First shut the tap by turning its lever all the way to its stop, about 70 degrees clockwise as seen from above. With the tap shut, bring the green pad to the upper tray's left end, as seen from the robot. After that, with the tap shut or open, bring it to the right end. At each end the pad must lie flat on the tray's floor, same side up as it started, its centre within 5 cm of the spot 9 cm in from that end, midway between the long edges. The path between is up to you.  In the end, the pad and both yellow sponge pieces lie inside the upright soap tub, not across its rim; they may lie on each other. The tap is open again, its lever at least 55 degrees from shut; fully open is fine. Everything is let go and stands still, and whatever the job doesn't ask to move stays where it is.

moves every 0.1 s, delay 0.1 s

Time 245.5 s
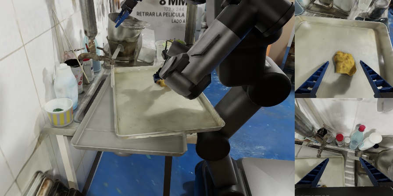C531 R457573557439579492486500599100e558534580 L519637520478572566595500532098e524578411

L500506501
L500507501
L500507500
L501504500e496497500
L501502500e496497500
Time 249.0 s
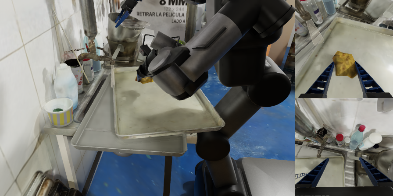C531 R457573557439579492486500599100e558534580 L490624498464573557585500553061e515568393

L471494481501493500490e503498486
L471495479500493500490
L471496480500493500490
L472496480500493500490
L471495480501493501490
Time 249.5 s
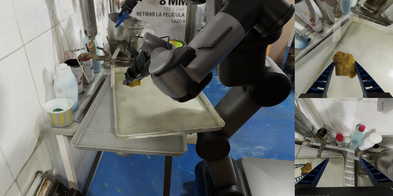C531 R457573557439579492486500599100e558534580 L476623488457574552577500564061e515566387

L471495480501493501490
L471496479500493500490
L471495479500493500490
L470494480500493501490
L470494481500494501490
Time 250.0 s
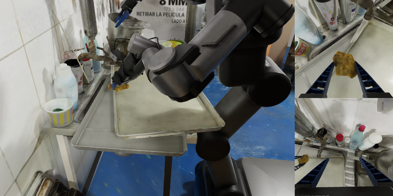C531 R457573557439579492486500599100e558534580 L462622476451574546568500573060e514562382

L470494481501494501490
L470494480501493501490
L471495480500493500490
L470494480500493501490
L470493481500494501490
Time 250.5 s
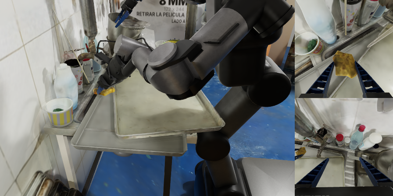C531 R457573557439579492486500599100e558534580 L447621465446574540559500581060e512559380

L471494481500494500490
L470493480500493501490
L471494480500493501490
L471494480500493501490
L469493480500493501490
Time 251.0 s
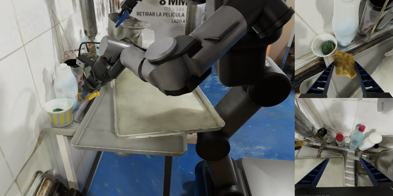C531 R457573557439579492486500599100e558534580 L433619454442575532548500588060e510556380

L470493481500494501490
L469495485501494501490
L469498489501494501490
L476498493500495501490
L480499500
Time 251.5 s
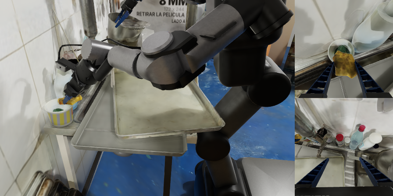C531 R457573557439579492486500599100e558534580 L418619445438575525538501593060e507553384

L482500504
L484500504
L490500503
L492500505
L492500506
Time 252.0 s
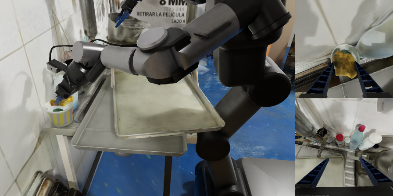C531 R457573557439579492486500599100e558534580 L411620446438575524537501593060e505553390

L493500506
L494500505
L494500505
L494499505
L495499505
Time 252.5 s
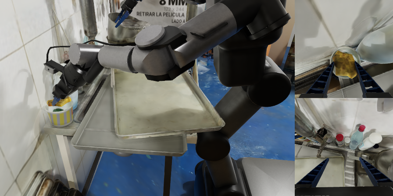C531 R457573557439579492486500599100e558534580 L408621447438574524537500593060e504553393

L497499504
L498498503
L499498503
L499498503
L500498503
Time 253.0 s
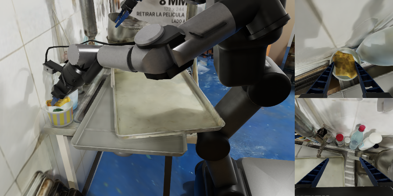C531 R457573557439579492486500599100e558534580 L408622447438574524537500593060e503552395

L500498503
L500498502
hold
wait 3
L499502501
L499505501
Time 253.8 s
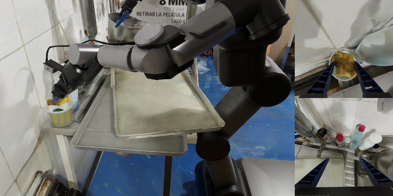C531 R457573557439579492486500599100e558534580 L408621448438574525538500593060e503553395

L500507501
L501507501
L501507500
L501508499
L502509499
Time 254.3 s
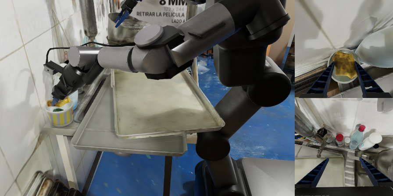C531 R457573557439579492486500599100e558534580 L407624448437574525538500593060e504553397

L502509499
L501509499
L501509499
L502509500
L502509499
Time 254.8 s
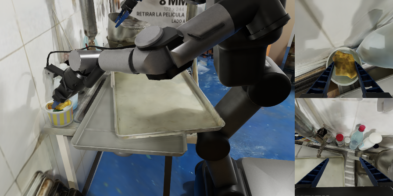C531 R457573557439579492486500599100e558534580 L407627448437574525538501593059e504554398

L502506499
L502504499
L501503500
L501502500
L501502500
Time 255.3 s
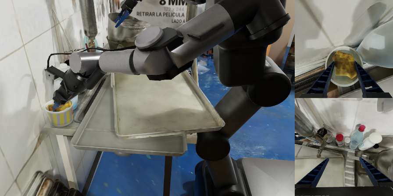C531 R457573557439579492486500599100e558534580 L407628448437574525538500593059e504555399

L501502499
hold
L501501500500500499514
L501500500500500500510
L500500500500500500506
hold
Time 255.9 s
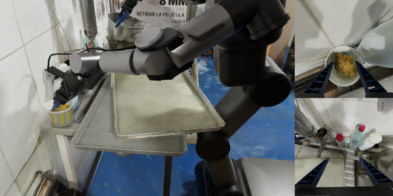C531 R457573557439579492486500599100e558534580 L408628449438574525538500593069e504555399

hold
hold
L506488498
L511477496
L516471489
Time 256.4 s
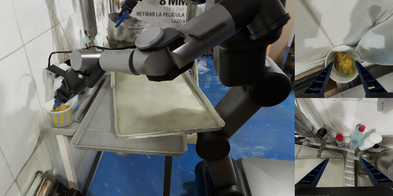C531 R457573557439579492486500599100e558534580 L410624448438574525538500593069e505553393

L521469487
L525467482
L528466478
L529465476
L530466478
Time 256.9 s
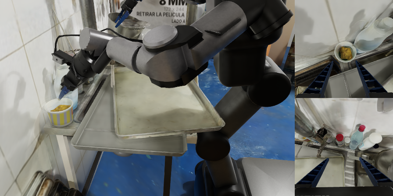C531 R457573557439579492486500599100e558534580 L422608440438574525538500593069e509548376

L524472482
L518479486
L510490492
L503497497
hold
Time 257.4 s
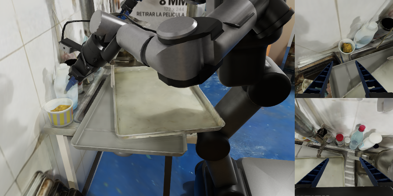C531 R457573557439579492486500599100e558534580 L431597433438574525538500592069e514542364

hold
hold
hold
hold
hold
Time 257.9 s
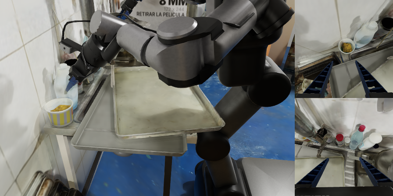C531 R457573557439579492486500599100e558534580 L432597433438574525538500593069e514542364

hold
hold
hold
hold
hold
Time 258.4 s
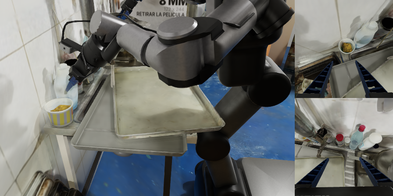C531 R457573557439579492486500599100e558534580 L432597433438574525538500593069e514542364

hold
hold
hold
hold
hold
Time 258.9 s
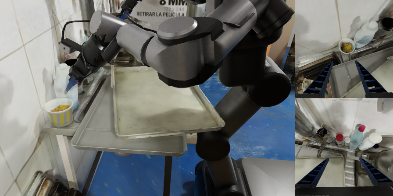C531 R457573557439579492486500599100e558534580 L432597433438574525538500593069e514542364

done
